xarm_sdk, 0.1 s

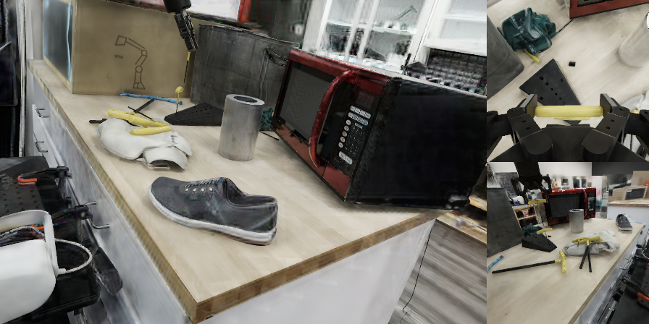R 684 287 239, 37 -26 -89, -58 -82 0, 75. Camera 164 -653 317, 61 71 -37, 79 -59 18
arm.set_servo_cartesian([684.2, 287.0, 239.2, 179.9, -27.2, -35.2])
arm.set_gripper_position(755)

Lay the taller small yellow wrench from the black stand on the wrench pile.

arm.set_servo_cartesian([682.5, 285.4, 237.4, 180.1, -26.6, -35.4])
arm.set_gripper_position(356)
